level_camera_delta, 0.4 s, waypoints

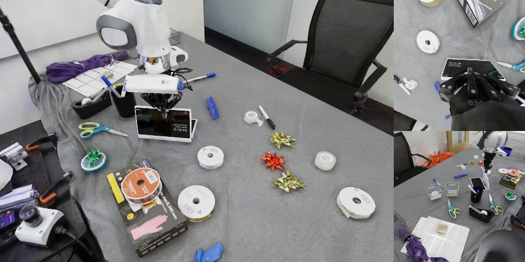R -134 495 637, -2 100 1, -99 -2 15, 0. Camera 611, -4 67 74, 100 6 0

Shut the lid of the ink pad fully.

R523531572499503498499
